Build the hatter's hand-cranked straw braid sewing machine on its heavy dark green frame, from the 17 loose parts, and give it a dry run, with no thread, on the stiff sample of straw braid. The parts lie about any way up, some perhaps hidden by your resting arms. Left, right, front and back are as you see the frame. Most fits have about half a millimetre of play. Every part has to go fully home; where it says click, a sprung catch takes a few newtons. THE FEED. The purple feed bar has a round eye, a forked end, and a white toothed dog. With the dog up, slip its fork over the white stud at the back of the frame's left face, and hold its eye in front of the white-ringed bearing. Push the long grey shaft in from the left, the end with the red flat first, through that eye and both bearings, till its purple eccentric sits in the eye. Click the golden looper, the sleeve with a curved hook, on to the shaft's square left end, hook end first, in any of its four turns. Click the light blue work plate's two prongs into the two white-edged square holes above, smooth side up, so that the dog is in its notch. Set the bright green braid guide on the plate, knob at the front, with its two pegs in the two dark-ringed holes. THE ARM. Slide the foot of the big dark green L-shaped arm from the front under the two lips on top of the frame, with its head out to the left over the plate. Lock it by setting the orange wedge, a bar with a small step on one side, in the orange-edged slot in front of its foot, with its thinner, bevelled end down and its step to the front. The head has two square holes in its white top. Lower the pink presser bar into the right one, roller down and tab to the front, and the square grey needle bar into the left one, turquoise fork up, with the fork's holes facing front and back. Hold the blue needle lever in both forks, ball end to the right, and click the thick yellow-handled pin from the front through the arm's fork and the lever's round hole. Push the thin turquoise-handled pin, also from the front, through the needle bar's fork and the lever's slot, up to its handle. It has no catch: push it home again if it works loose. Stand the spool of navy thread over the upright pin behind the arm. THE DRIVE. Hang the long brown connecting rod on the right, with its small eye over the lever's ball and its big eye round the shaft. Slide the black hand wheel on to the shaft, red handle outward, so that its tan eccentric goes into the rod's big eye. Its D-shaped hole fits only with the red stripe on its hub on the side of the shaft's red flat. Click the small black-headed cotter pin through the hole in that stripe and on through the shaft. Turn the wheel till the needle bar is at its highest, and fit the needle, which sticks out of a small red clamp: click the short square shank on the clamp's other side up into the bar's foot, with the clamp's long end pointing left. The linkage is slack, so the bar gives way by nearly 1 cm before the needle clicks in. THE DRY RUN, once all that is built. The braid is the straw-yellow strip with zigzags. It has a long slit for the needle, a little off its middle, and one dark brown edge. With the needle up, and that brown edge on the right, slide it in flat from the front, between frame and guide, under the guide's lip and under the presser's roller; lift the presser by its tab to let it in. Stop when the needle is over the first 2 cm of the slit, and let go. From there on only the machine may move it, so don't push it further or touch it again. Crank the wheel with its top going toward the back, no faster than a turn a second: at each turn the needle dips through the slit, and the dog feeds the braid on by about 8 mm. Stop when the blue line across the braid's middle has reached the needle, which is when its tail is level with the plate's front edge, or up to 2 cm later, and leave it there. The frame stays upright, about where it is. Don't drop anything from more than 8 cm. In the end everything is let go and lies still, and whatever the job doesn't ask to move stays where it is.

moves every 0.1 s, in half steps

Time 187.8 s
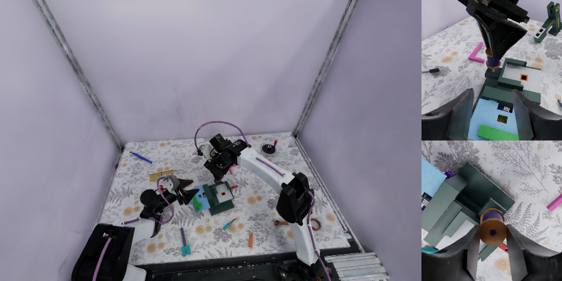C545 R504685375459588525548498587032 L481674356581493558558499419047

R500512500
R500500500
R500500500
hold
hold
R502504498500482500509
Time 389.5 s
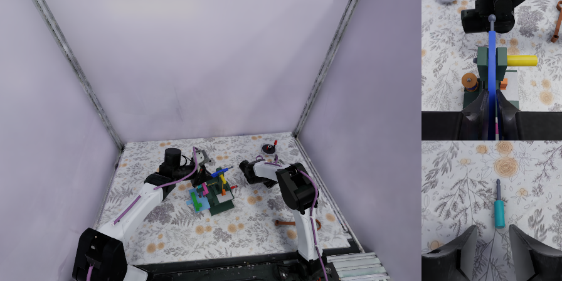C545 R585710385587536535536503407040 L500661358588533533535498406008

R522524496494500497500
R524524496494500495500
R522524496494500495500
R519522494494500495500
R517518492494500495500
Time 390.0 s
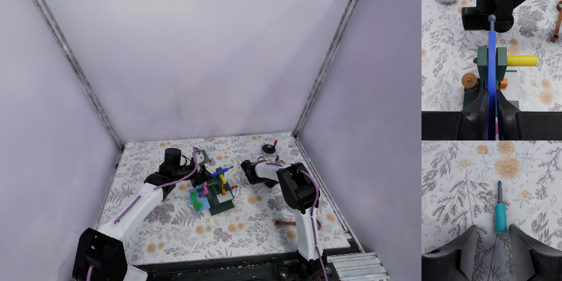C545 R587712386587536535536503407040 L500661358588533533535498406008

R515516489494500495500
R515516487492500495500
R515516487492500495500
R515514487492502495500
R513512489494502495500
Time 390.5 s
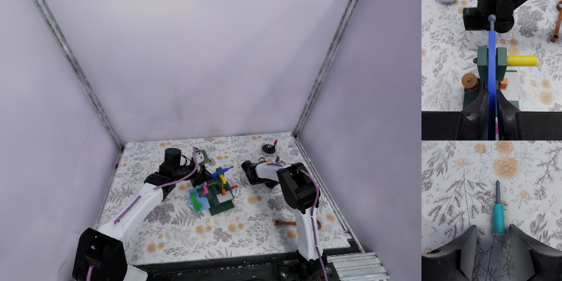C545 R588713386587536534536502407040 L500661358588533533535498406008

R509508493
R505508494
R503506494
R502504496
R502504496
R502504496
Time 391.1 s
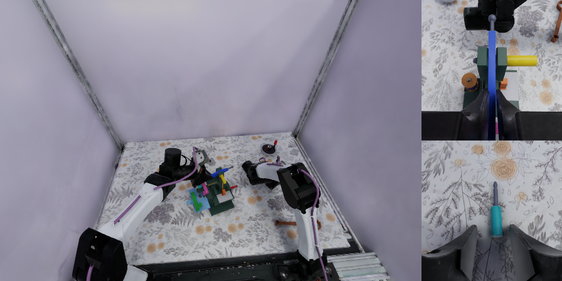C545 R589713385587536534536502407040 L500661358588533533535498406008

R502504498
R502506498
R500506498
R500506498
R500506498
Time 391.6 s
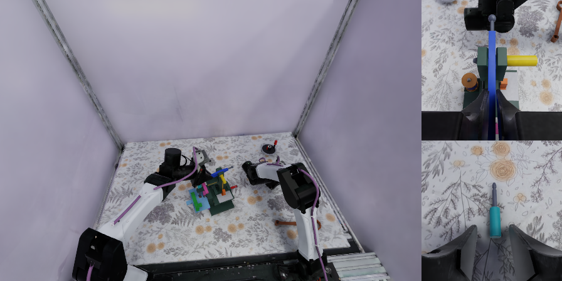C545 R589713385587535534536500407040 L500661358588533533535498406008

R500506500
hold
hold
hold
hold
hold
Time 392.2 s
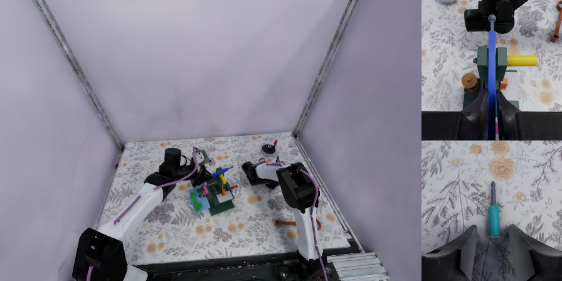C545 R589714385588535533536499407040 L500661358588533533535498406008

R498498502502500502461
R498498502500500502461
R500498502500500502474
R500498502500500502489
R498498502500500502489
R498500502502500502489
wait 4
R500488500
R500478500
R500450500500500500490
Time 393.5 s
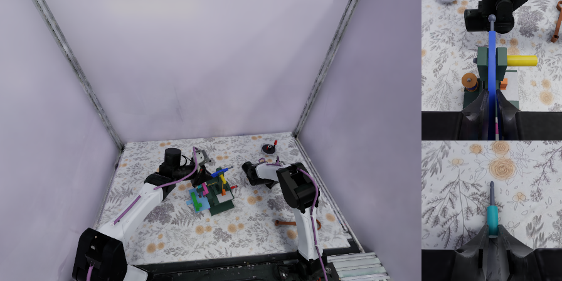C545 R589714385588535533536499407012 L500661358588533533535498406008

R500424500
R496370502490490497490
R491322507484482494490
R492288497471470487490
R493280485460462480490
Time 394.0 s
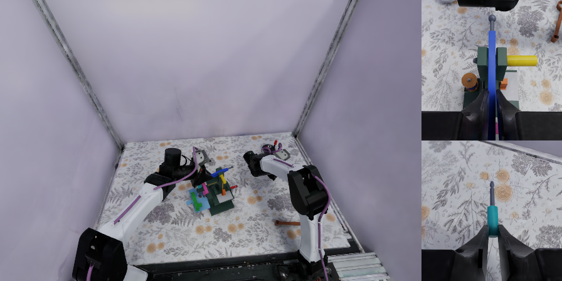C545 R588691386586535538542493410013 L500661358588533533535498406008

R493290463447452471490
R492300453437446464490
R485306442436440456490
R476308435436436452490
R463314424441430448490
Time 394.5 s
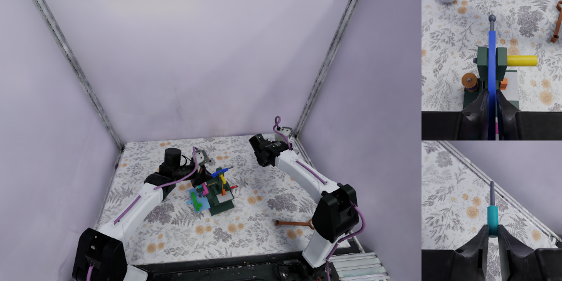C545 R587656378579532553561458433013 L500661358588533533535498406008

R456318417445428445490
R433336407455424445490
R415354399465420450490
R385396399479420464490
R367428401490422477490
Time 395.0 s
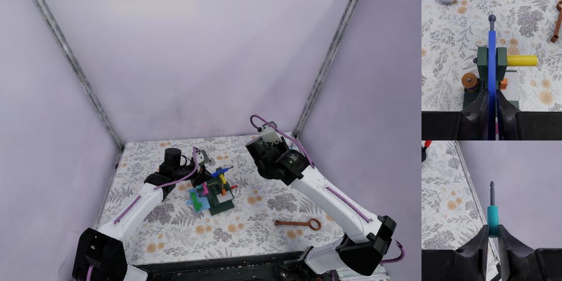C545 R570629361553526581569431478013 L500661358588533533535498406008

R352470410500432496490
R345498419507440511490
R344522425509452527490
R346538429512460541490
R346558431509468549490
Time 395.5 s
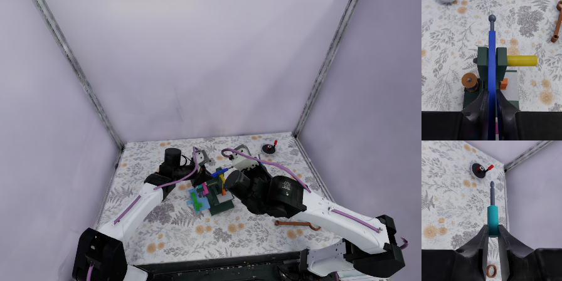C545 R540631345514527595577436507012 L500661358588533533535498406008

R342574431507472555490
R338580428502474560490
R339584422500476566490
R352580426498480568490
R362576429493482570490
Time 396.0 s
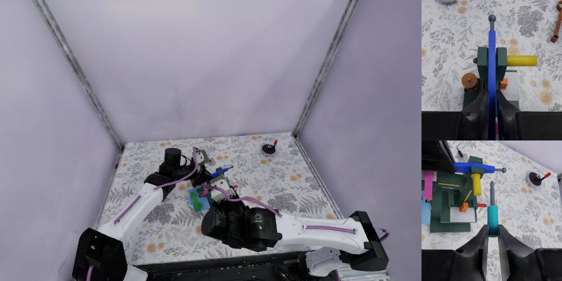C545 R514647330490528596588459522013 L500661358588533533535498406008

R381568440490484563490
R392560448488486559490
R405554459487486553490
R413550466485486547490
R423544481486486541490
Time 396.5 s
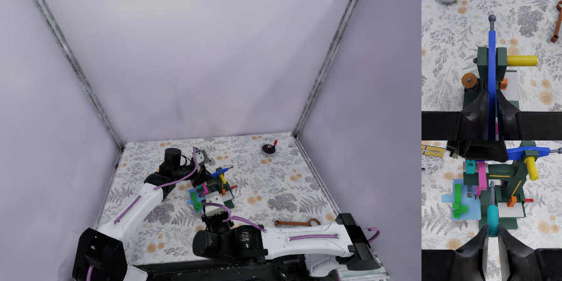C545 R501658324477527594595483528013 L500661358588533533535498406008

R432536494488486537490
R443524511491486529490
R452514524494486524490
R463502531496490518490
R469496529497490514490
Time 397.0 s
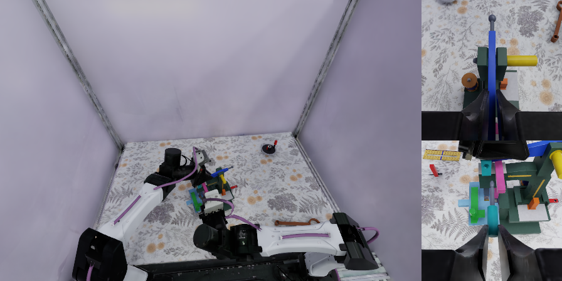C545 R495663328472527592595496530013 L500661358588533533535498406008

R473496511499490510490
R474498502497490508490
R478500494497490506490
R480502494497490506490
R482502494498492504490
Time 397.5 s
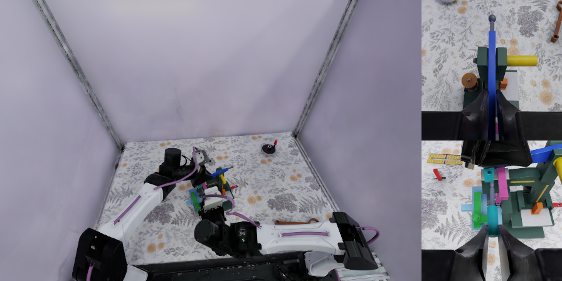C545 R494662329470526592595498532013 L500661358588533533535498406008

R482502494498492504490
R486502495498494504490
R490502497
R494502497
R498502498
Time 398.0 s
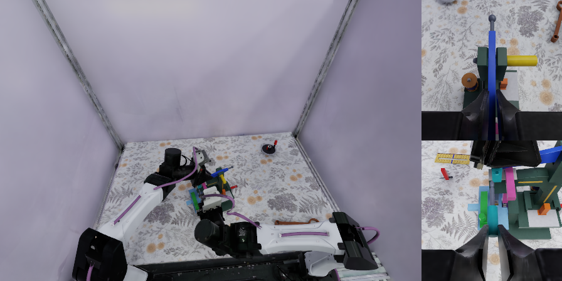C545 R492662329467527590594500535013 L500661358588533533535498406008

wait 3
R503504506502500498490
R505504513
R506504517504500496490
R504498522
R502496522506498501490
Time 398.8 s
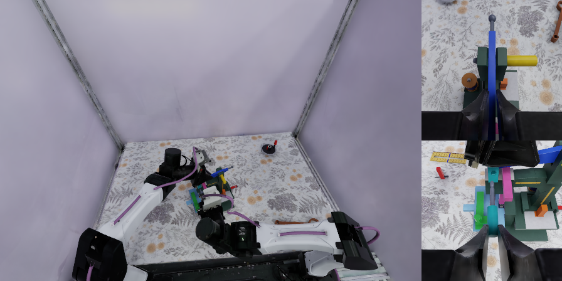C545 R493664331467526591594497535013 L500661358588533533535498406008

R500494518
R499494512
R497486506
R498484504
R500486502
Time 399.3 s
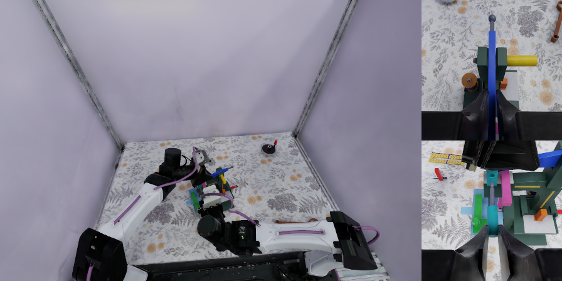C545 R493664332466525591593496536013 L500661358588533533535498406008

R500488502
R502490502
R502490502
R502490500
R502492500
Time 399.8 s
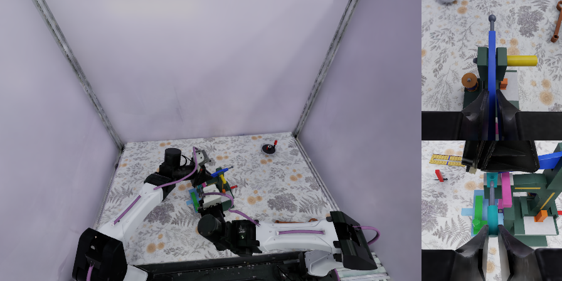C545 R492664333466525591593497536013 L500661358588533533535498406008

R502492500
R502492500
R502492500
R500494500
hold
hold
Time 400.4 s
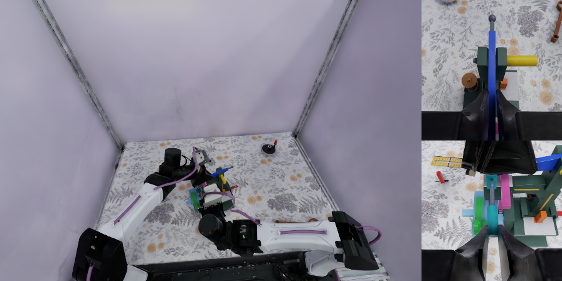C545 R493663333466524591593498536013 L500661358588533533535498406008

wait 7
R498500504
R498500504
R497500506
R495500506
R494498503
R494498503
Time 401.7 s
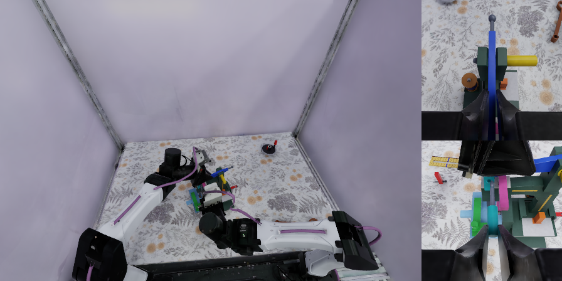C545 R493663334466525591594497535013 L500661358588533533535498406008

R492498503
R492498501
R492498501
R492498501
R492498501
R492498501
R492498501
R494500501
R496500502
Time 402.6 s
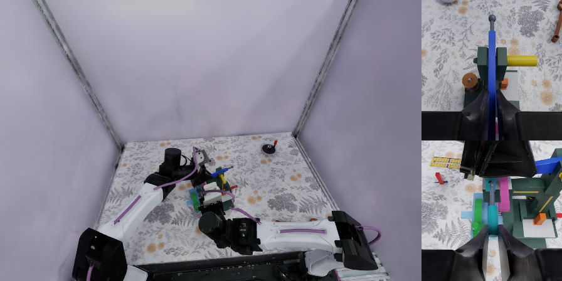C545 R493663334466525591593497536013 L500661359588533533535499406008

R496502500
hold
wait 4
R502498502
R501496506
R502496504
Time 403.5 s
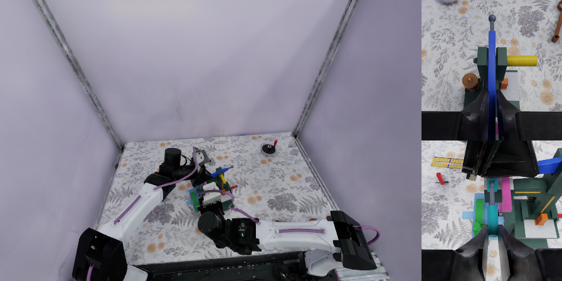C545 R492663334466525591593497536013 L500661359588533533535499406008

R502496504
R502496504
R502496502
R502496502
R500496502
R502496502
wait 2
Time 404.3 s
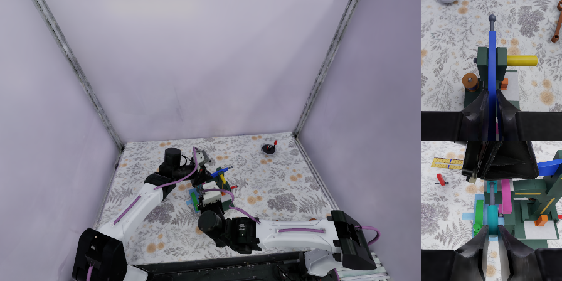C545 R492663335466525591593498536013 L500661359588533533535499406008

hold
R502502504500502498490
R501502508
R501502512498504496490
R500504516
R501504512
R503504506
R504504502
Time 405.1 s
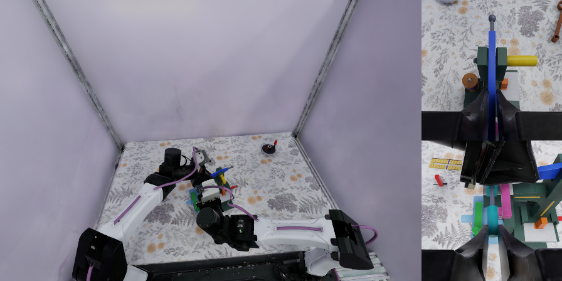C545 R491663337467526591594497535013 L500661359588533533535499406008

R506504503
R504504502
R504504502
R504504502
R504504502
R504504502
R504504500
R506504501
R504504500
R504504500
R504504500
R504502500
R504502500
R504502500
R504502500
R504502500
R504502500
R504502500
R504502500
R504502500
R504502500
R504502500
R501502506
R501500512
R498500516502502500490
R496500520
R494500526504502500490
R494500524
R491498527
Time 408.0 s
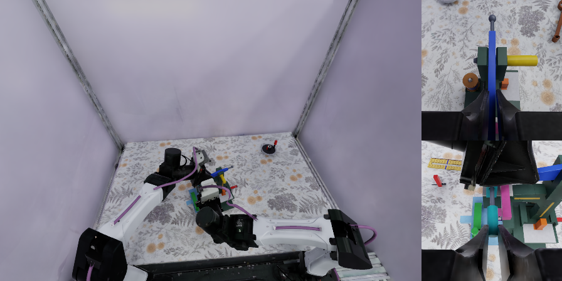C545 R491663337467526591594496535013 L500661359588533533535499406008

R500500500500500500490
hold
hold
hold
R499500506494500524490
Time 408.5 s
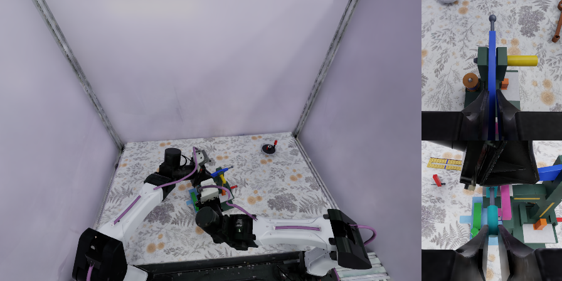C545 R491663337467526591594496535013 L500661359588533533535499406008

R497502512486500545490
R498502518486500543490
R500502518491498533490
R501500512494496518490
R505496511497496510490
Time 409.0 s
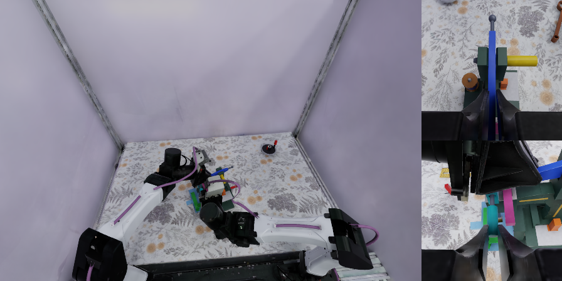C545 R490663340465525590593513533012 L500661359588533533535498406008

R507492511497496508490
R505488513499496506490
R503486512
R497486508
R494486503
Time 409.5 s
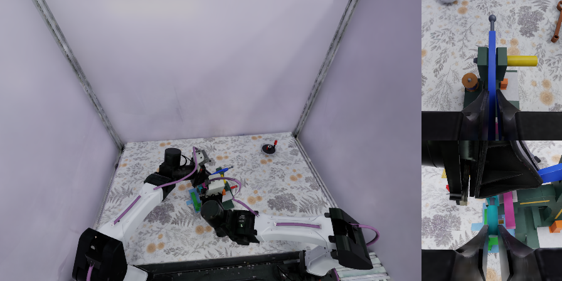C545 R490663341463525590593515534012 L500661359588533533535498406008

R492490501
R490492501
R494496503
R495500506
R499498508
R501496512
R501494512
R499492514
R499492512
R499492510
R499492510
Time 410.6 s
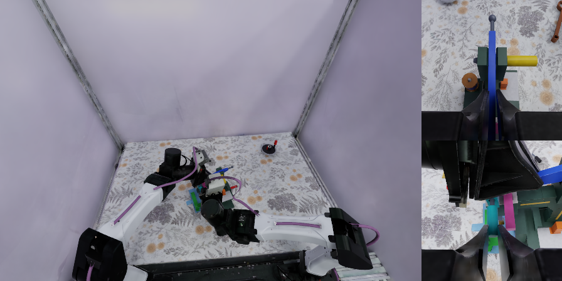C545 R490663341463525589593515534012 L500661359588533533535498406008

R499492510
R499492510
R499492510
R499492508
R499492506
R500494504
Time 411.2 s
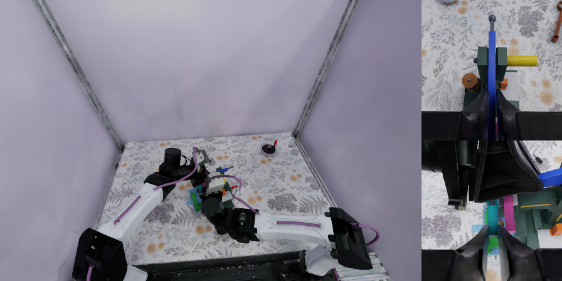C545 R490663342462526589592515535012 L500661359588533533535498406008

R500494502
R500494502
R500494502
R500494502
R500494502
R500494502
R500494502
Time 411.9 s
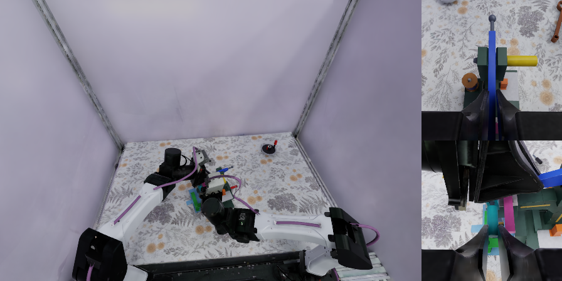C545 R490663342462525589592515535013 L500661359588533533535498406008

R500494502
R500494502
R500494502
R500494502
R499498506
R499502510500500500490
R499504510
R498502516
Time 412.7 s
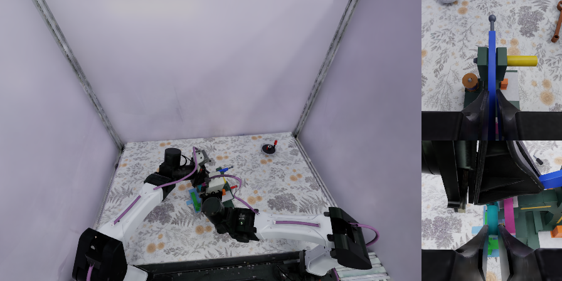C545 R489663343462525589592516535012 L500661359588533533535499406008

R498500518
R498500516
R500496518500502498490
R500494520500504500490
R498492522
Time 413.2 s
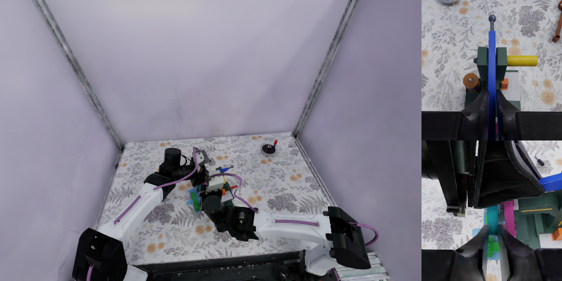C545 R489663344461525589592517536013 L500661359588533533535500406008

R500500500500500500490
hold
R500500500
R500500498
R500500496
R499500494
R499500492
R499500490
R499500492
R499502494
R496502498
R498502502
R497500506
R497496510500502502490
R497494514500504504490
R497494514
R497494514
R500500500500500500490
hold
R500500498
hold
R500500496
R499500494
R499500492
R499500490
R499500488
R499500486
R498500484
R497500486
R497500486500500500536 L500500498498500500534
R499500486500500500536 L500500498498500500534
R498502484500500500532 L500500498498500500530
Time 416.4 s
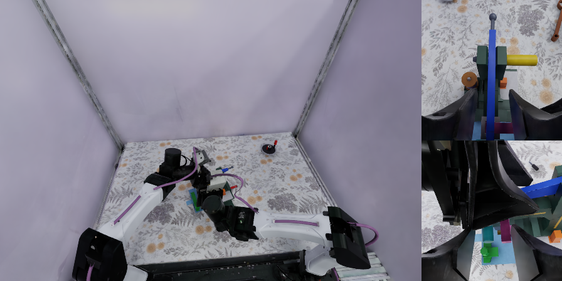C545 R490662345465522591593518532046 L499662358588534533536498407039

R488512477494492495500
R491510465494490495500 L492494499
R496506457494490497500 L484492496
R506500438494490495500 L475486492
R515494423494492495500 L465482491
